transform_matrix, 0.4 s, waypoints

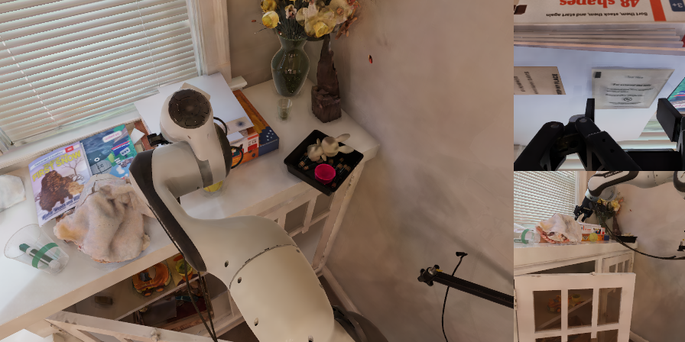R 894 -265 530, 61 -17 -77, 27 96 0, 63. Camera 307 4 1153, 45 -43 -78, -69 -72 1
matrix: -0.743 0.268 0.613 0.894 0.205 0.963 -0.173 -0.265 -0.637 -0.003 -0.771 0.530; gripper: 0.063

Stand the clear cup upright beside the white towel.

matrix: -0.745 0.261 0.614 0.872 0.199 0.965 -0.168 -0.250 -0.637 -0.003 -0.771 0.561; gripper: 0.083
